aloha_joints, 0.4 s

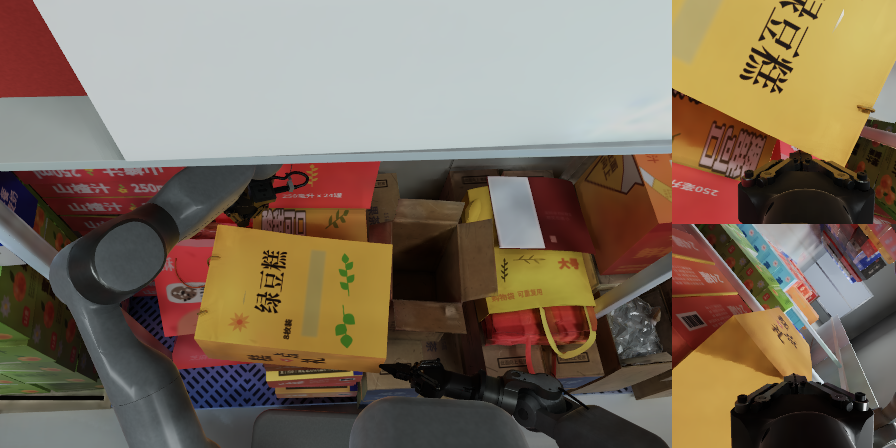R joints -44 10 -39 115 -95 -15 45, 272 -47 -46, 20 98 0, -78 16 61, 0. L joints 119 67 -66 -75 -22 -35 71, 543 259 -29, -10 19 -98, -40 89 22, 0. Camera 33 57 1077, 43 0 -90, 4 -100 2
[2.080, 1.175, -1.150, -1.302, -0.378, -0.604, 1.231, 0.00, -0.774, 0.167, -0.683, 2.009, -1.659, -0.254, 0.779, 0.00]

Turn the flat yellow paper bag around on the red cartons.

[2.044, 1.085, -1.132, -1.358, -0.415, -0.580, 1.223, 0.00, -0.701, 0.178, -0.632, 1.938, -1.740, -0.221, 0.847, 0.00]
